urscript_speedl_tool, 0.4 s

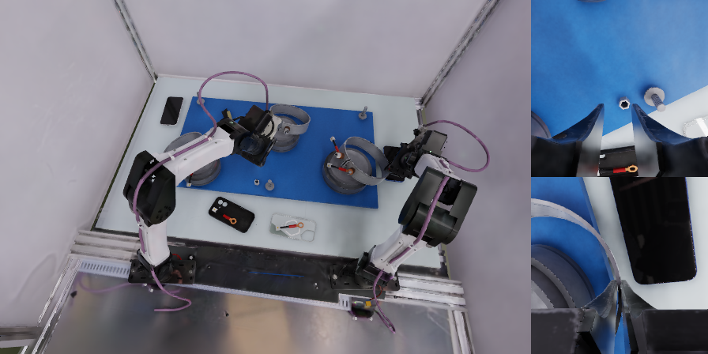R 418 880 498, -2 81 59, 88 30 -38, 5. L -30 822 501, 31 87 38, 81 -3 -59, 28. Camera 937, -1 88 47, 100 1 0

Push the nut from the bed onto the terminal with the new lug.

speedl(in_tool([0.000, 0.000, 0.000, 0.00, 0.00, 0.00]), a=5) # right
rq_move(255) # right
speedl(in_tool([-0.038, -0.014, 0.041, 0.14, -0.33, -0.62]), a=5) # left
rq_move(173) # left
